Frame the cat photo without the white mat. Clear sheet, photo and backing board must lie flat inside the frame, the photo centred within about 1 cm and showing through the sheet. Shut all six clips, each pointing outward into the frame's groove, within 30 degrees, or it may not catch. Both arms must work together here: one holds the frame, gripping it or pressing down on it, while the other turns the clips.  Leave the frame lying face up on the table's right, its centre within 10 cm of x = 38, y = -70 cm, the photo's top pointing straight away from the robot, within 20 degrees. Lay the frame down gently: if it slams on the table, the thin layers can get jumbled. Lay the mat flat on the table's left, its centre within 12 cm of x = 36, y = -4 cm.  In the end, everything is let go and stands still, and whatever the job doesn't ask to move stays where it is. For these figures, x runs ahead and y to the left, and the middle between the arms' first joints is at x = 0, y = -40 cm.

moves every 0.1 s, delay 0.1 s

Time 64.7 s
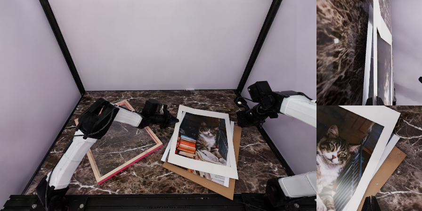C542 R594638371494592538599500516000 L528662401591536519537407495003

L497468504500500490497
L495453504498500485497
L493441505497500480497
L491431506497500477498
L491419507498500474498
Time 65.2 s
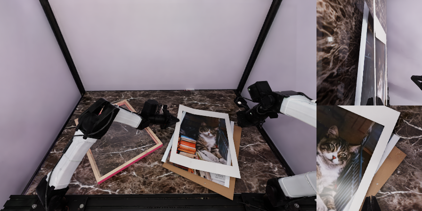C542 R594638371494592538599500516000 L529659399594528518529404501001

L491424509501500478499
L493428511505500481499
L493416511508500479499
L493418511511500480499
L493420511513500482499
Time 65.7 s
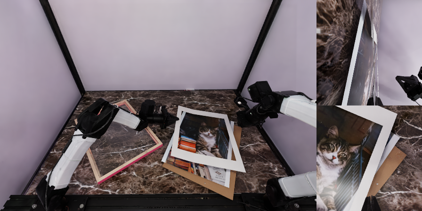C542 R594638371494592538599500516000 L528656399596521517519403515001

L493423511515501484499
L493425511516501485499
L493426510516501485499
L494426511517501485499
L494430510517500486499
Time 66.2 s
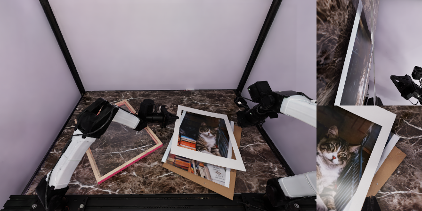C542 R594638371494592538599500516000 L527651400597517517515402515001

L497441506515500488499
L500459502511500491499
L502478499507501495499
L502495498503500498499
L502504499
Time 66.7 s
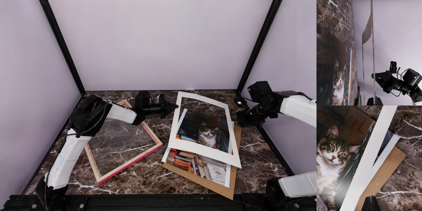C542 R594638371494592538599500516000 L526635402598504518504400502001

L502505499
L501506500
L500507501
L500507501
L500507501
L500506501
L500506501
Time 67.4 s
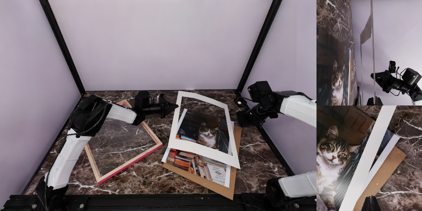C542 R594638371494592538599500516000 L526635402598504518504400502001

L500505501
L501505501
L501504500
L501504500
L501504500
L501504500
L501504499
L486500498499498499499
L472495495499494498499
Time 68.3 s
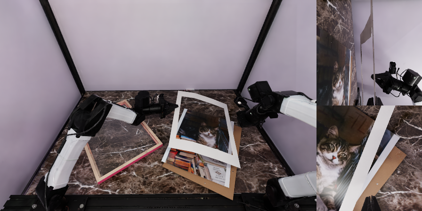C542 R594638371494592538599500516000 L525636402598504519504400502001

L459489494499491496499
L467470499502492493499
L465446506507491488499
L462438506509490485499
L454446499506489486499
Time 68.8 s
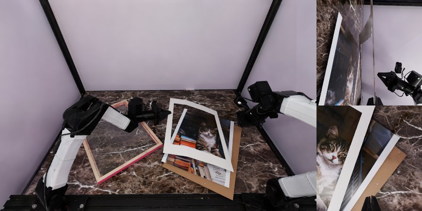C542 R594638371494592538599500516000 L513641398596507527505400509001

L465455501505491488499
L465455501506491488499
L463455500506491488499
L454457496505489488499
L463457500506491489499
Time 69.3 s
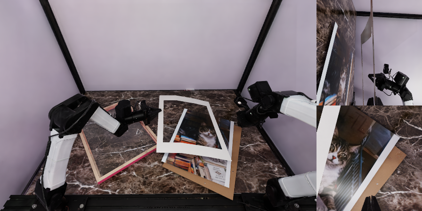C542 R594638371494592538599500516000 L499636396593501537497401510001

L463455500507491489499
L462456498507491490499
L454460494506490491499
L463462498506491492499
R487501505502499501514 L463461498507491493499
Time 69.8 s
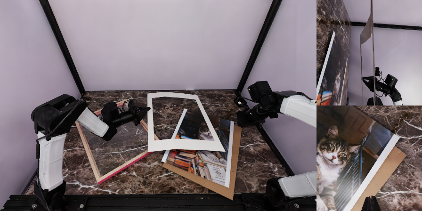C542 R594638371494592538599500516000 L485629394588495547491401507001

R474503511504497501507 L461464496506491494499
R463504516506496502505 L454467492504490495499
R469504515506497502500 L463468496505492495499
R471503518507499502500 L464467496506492495499
R470502520508500502505 L463470495505492496499
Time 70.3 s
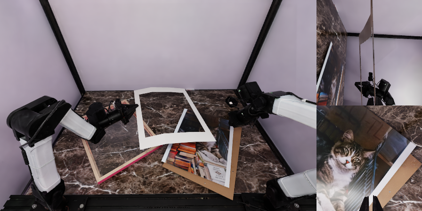C542 R584640374489591540597502522004 L473623393582492556488401503001

R463504522508498502505 L454474491503490497499
R470503518507498502500 L464474494504492497499
R471500521508499502500 L465475494503492497499
R469497523510500503500 L465481493501492497499
R461498526511499503500 L455484491499491498499
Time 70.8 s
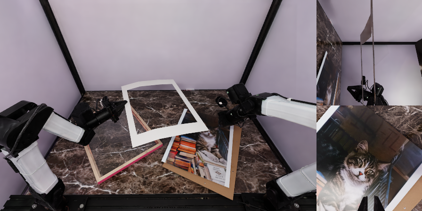C542 R574643378486590542596502526007 L459616390576489564486401499001

R467495522510499503500 L464484494500493498499
R467492525511499503507 L466483493500493498499
R466491526511499504507 L467487490499494499499
R459492529512498504505 L460489487498493499499
R466494522510498503500 L468489491499495499499
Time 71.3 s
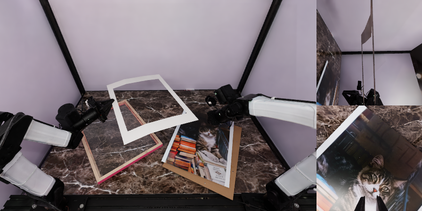C542 R561645384482586547595503532013 L443611388567488573486401496001

R466493522510499503505 L470489491499495498499
R465491524511499504500 L469493490497496499499
R457492527512498505500 L460492487497494499499
R465493522510499504500 L469491489498495499499
R465493522510499504500 L472491488498496498499
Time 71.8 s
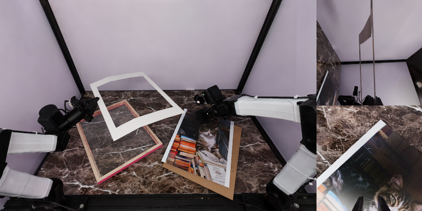C542 R548647389477583551593503537017 L428605385557485581487401492001

R463491524511499504500 L471495489496496498499
R456491527512498505500 L462495488496494498499
R465492521510498504500 L470495490497495498499
R465492520510498504508 L473495488497497498499
R464491521510498505508 L472496488496497498499
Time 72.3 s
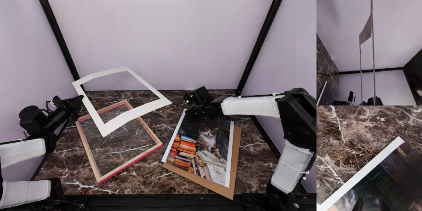C542 R537649394474580554591503541020 L416601382550485585487401490001

R455490525512497505505 L463494487496494498499
R463492519510498505500 L472494489497496498499
R463492518510498504500 L475493489498497498499
R462491519510498505500 L472492489498497498499
R455490524512497505500 L462488487498494498499
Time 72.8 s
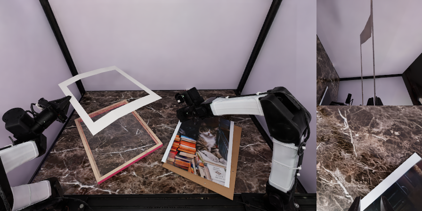C542 R525650400469575558589503545024 L403600379542487590487401491001

R464491518510498504500 L472486490499496498499
R463493517510497504508 L489487493
R461492519510497504508 L501489497501503499499
R454490523512496505505 L503491498500503499499
R450493522512495505500 L502491499
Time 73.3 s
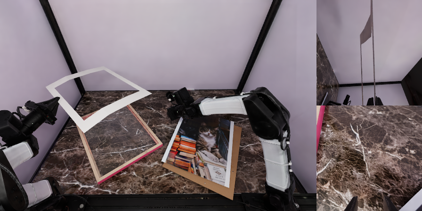C542 R512652407464570561587503548032 L395599377537488592486401492001

R449495519512495504500 L501491499
R451493518512495504500 L501491499
R450494513511496504506 L501494499
R450495508510497504506 L500498500
R455495505509497503500
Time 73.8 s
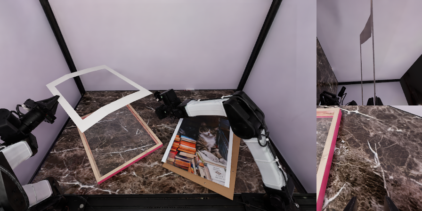C542 R495655412458564564584502554037 L396596376538487591486401492001

R457498498508498503500
R462499494507499502500
R465499493506501502500
R473496495505501502500
R478496495504502502500
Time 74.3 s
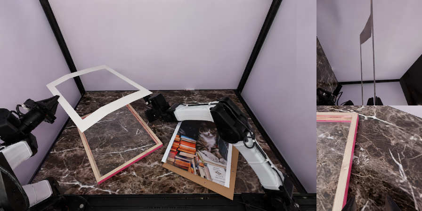C542 R482657410454561565582500557037 L396596376538487591486401492001

R483497495503502502500
R484499495503503502500
R484501494502502501500
R484501493
R485500494
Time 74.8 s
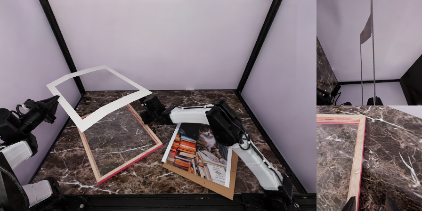C542 R477658408454560565582500557037 L396596376538487591486401492001

R487499494502502502500
R488499494502502502500
R489499495502502501500
R490498496502502501500
R492496498502502502500
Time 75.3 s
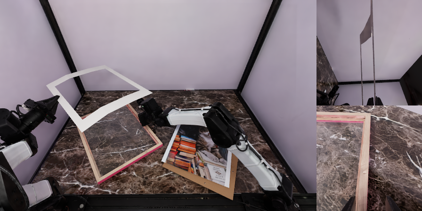C542 R475660407454560566582500557037 L396597376538487591485401492001

R494496498502502502500
R494496498502502502500
R494496498502502501500
R494496498
R495497499
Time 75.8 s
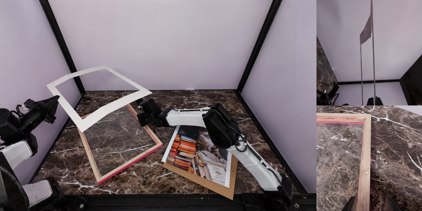C542 R474659407455559567583499556037 L396597376538487591485401492001

R498498500
hold
R501499502
R501499502
hold
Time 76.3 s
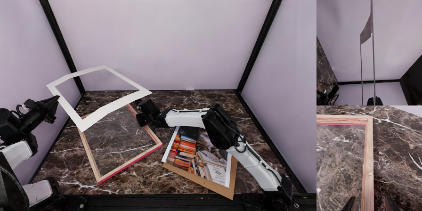C542 R473659406455559567583499556037 L396597376538487591486401492001

hold
R499506501
R498511499
R497515499
R498512499
R499510499
R499508499
R499508499
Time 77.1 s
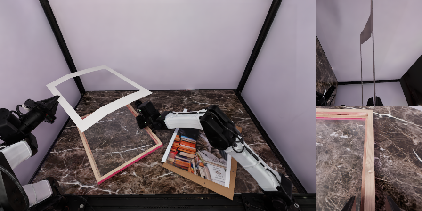C542 R472663406455559567583499556037 L396597376538487591486401492001

R500511499
R501515498
R501514498
R502512497
R502510497
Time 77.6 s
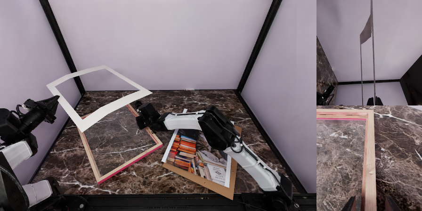C542 R472665407455558568583500556037 L396596376538487591486401492001

R502508497
R503508497
R503509497
R503509497
R503508497
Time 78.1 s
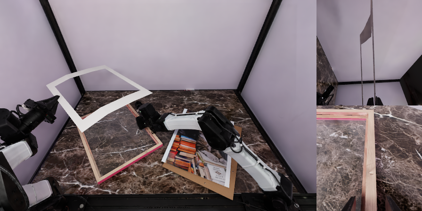C542 R472666407455558568583500556037 L396596376538487591486401492001

R502505498
R501502498
R501502498
R501502498
R501502498
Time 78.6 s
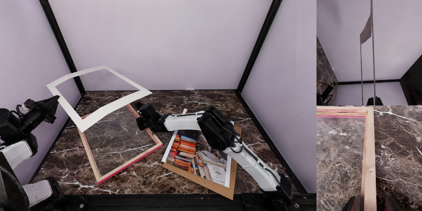C542 R472666407455558568583500556037 L396596376538487591486401492001

R501502498
R501502498
R501502498
R501502498
R501502498
R501502498
R501502499499500499463
R501502499499500499463
R502502500499500499480
R502502500499499499487
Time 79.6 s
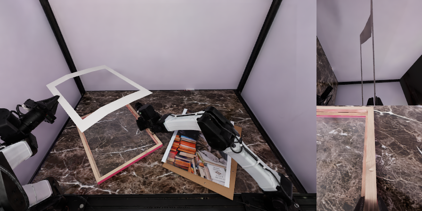C542 R472666406455557568583500555014 L396596376538487591486401492001

R502502500499500499487
R502502500499500499487
R502502500
R502502500
R501502499
R501502499
R501502499
R501502499
R500502499
R500502499
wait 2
R501486499
R503472498
R504458497
R504445497
R512437500503498501490
R519432504505498503490
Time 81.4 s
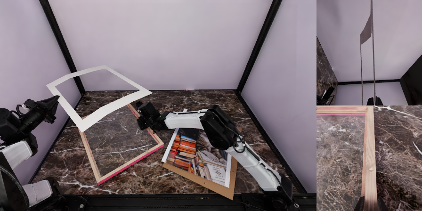C542 R475663404459564565584499555014 L396596376538487591486401492001

R515438506506498505490
R521443513507498507490
R527450520509498509490
R531453522509498511490
R534451525511498511490
